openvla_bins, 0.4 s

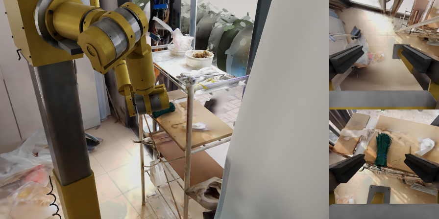R -41 -27 1422, 47 47 75, 67 36 -65, 91. L -395 -370 1702, 0 87 50, 61 40 -69, 91. Camera 500, 0 -87 -49

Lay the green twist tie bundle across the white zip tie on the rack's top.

148 147 167 128 128 128 255 128 128 128 128 128 128 255
